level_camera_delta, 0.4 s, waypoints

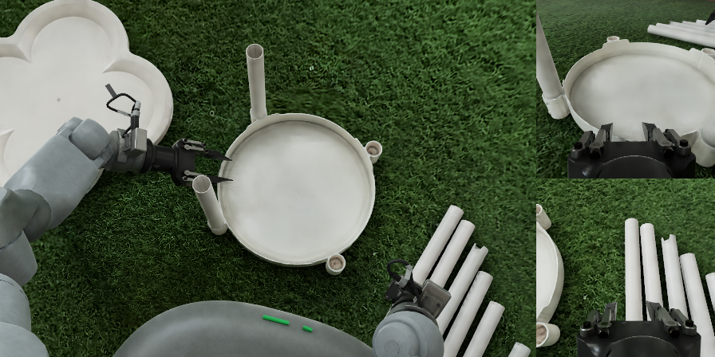R 271 1163 145, 26 88 40, 84 0 -54, 42. L -83 1206 383, 83 56 3, 4 0 -100, 41. Camera 1244, 0 96 29, 100 0 0

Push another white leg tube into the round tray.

R499564501500501500499 L500500500500500500501
